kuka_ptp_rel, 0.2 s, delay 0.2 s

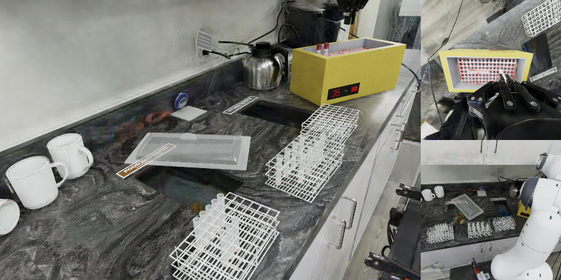R joints -12 14 -22 -95 7 110 -17, 543 -335 263, 2 -1 -100, 35 94 0, 12. Camera 105 671 414, 66 -57 -49, -68 -73 -7

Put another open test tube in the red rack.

PTP_REL {A1 0.19, A2 0.33, A3 -0.03, A4 -1.66, A5 0.21, A6 1.94, A7 -0.18}
GRIP(0.0)
